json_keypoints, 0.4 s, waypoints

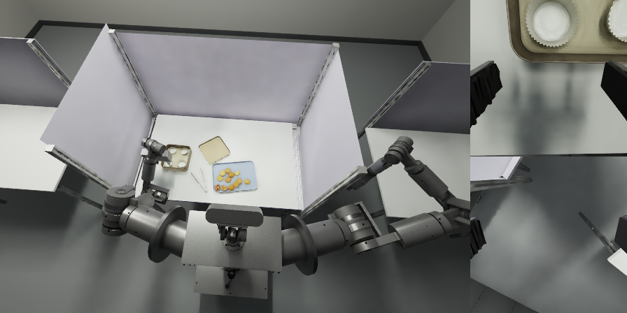R 291 -608 371, 1 0 -100, 64 -77 1, 96. L 444 511 109, 5 -2 -100, -1 -100 2, 73. Camera -146 -4 1428, 46 2 -89, 7 -100 1
{"right": {"points": [289.8, -607.9, 490.8, 254.2, -563.8, 370.2, 328.7, -652.8, 371.5]}, "left": {"points": [437.7, 513.4, 229.2, 443.6, 464.6, 110.3, 444.8, 557.6, 108.6]}}

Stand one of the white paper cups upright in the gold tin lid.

{"left": {"points": [540.7, 426.6, 201.0, 567.8, 374.8, 86.3, 582.9, 466.6, 86.1]}}
